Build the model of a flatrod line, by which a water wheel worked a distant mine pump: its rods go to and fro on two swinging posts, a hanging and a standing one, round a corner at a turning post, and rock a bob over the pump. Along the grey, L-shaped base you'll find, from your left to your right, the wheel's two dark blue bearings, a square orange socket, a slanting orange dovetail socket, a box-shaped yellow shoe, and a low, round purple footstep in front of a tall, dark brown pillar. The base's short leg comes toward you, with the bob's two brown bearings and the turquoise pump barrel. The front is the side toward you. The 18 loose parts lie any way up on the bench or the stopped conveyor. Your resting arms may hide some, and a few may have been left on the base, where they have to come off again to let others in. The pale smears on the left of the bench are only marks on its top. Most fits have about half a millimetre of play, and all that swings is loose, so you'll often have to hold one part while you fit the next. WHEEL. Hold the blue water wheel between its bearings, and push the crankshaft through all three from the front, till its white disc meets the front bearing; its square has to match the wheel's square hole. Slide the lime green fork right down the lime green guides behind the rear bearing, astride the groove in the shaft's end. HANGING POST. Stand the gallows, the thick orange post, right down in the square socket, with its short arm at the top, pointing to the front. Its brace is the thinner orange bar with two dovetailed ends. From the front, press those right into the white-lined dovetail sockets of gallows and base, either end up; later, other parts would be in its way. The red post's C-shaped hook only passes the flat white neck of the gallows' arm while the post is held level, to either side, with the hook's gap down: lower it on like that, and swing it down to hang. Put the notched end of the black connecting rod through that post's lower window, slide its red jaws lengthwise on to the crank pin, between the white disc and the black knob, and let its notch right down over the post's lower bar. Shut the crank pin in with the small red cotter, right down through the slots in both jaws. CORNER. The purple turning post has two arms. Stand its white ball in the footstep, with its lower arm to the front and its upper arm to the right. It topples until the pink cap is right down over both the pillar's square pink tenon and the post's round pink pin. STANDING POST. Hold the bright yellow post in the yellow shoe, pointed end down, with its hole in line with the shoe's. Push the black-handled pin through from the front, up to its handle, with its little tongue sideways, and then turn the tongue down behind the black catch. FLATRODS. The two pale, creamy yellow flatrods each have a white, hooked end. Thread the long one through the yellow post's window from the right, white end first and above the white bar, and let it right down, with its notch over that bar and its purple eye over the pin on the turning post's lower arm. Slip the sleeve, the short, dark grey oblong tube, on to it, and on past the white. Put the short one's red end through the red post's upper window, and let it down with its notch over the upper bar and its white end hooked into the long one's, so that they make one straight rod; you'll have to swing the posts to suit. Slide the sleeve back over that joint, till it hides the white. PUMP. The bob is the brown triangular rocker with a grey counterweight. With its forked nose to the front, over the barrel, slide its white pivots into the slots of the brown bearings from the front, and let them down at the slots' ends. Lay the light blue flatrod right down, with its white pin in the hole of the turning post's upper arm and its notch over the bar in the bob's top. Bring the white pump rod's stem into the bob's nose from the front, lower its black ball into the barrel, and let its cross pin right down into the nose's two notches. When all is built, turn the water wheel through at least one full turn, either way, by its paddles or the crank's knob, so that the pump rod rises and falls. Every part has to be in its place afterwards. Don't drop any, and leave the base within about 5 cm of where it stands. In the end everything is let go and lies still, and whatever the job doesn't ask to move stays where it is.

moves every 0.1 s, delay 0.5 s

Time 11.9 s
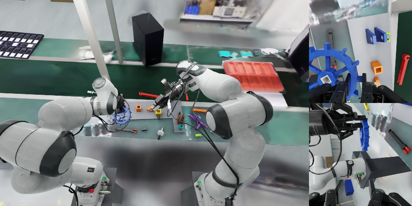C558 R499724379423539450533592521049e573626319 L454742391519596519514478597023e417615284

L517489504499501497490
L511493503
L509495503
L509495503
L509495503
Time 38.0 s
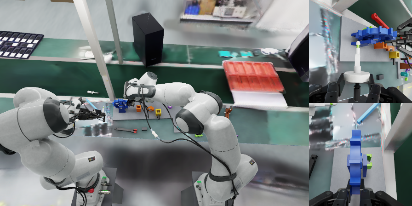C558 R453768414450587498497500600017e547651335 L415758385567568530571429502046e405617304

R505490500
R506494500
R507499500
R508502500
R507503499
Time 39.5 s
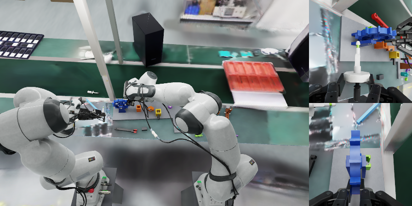C558 R452767415450586498496500600017e547651335 L415758385567568530571429502046e405617304

R498501499
R498501499
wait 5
R500504499 L509502499
R500506499501500499490 L518505498501500499490
R500508499 L540518498
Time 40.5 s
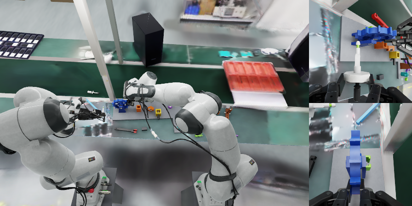C558 R452767415450586498497500600017e547651335 L415759385567568530571429502046e405617304

R499510499 L558531496
R499511499501500498490 L567540497
R499512500 L567544499499503502490
R499511500 L549536503499503502490
R499510500 L532527509
R499509500 L513515511
R499508500 L502508509
R499507500 L497503505
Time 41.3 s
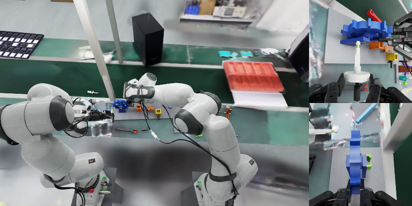C558 R452768414450587500497499600017e546651334 L432765387568566532569428503046e407619310

R498505500 L497500502
R498503500 L497499500
R497502500 L497499500
R498500500 L497499499
L498499499
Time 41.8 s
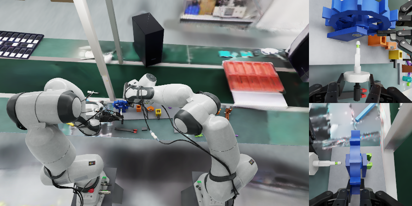C558 R452770414451587500498498600017e546652334 L444774389568568529570429503046e409623321

L498499498
L499499498
L500499498
L501499497
L502499497
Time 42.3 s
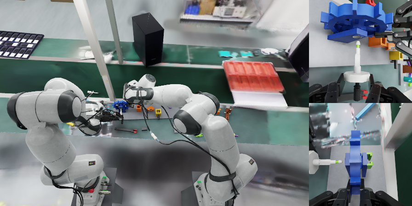C558 R452771414451587500497498600017e545653335 L443774389567568530571429502046e409623321

L502499498
L501499499
hold
hold
hold
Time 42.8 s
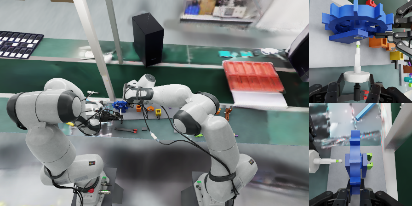C558 R452771414451587500497498600017e545653335 L442774389567568530571429502046e409623321

L500498502
L500498504
L500498507
L500499509
L500499512
L500499514
L500500514
L500501514
L500503514
L500503515
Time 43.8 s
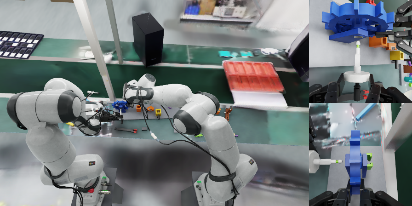C558 R452771414451587500497499600017e545653335 L443774389567568530571429501046e409623321

L500504517
L500504520
L499503519
L499503517
L499502515
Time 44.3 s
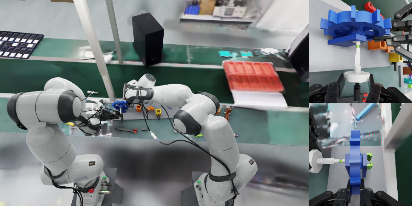C558 R452771414451587500497499600017e545653335 L442773391567568531571429500046e409623321

L500503512
L500503511
L500503510
L500503508
L500503505
L500503503
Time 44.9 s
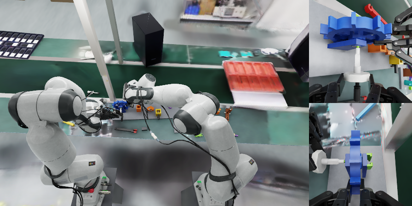C558 R452771414451587500497499600017e545653335 L442773394567567531571429500046e409624323

L500503499
L501502496
L500501495
L500501495
L500501495
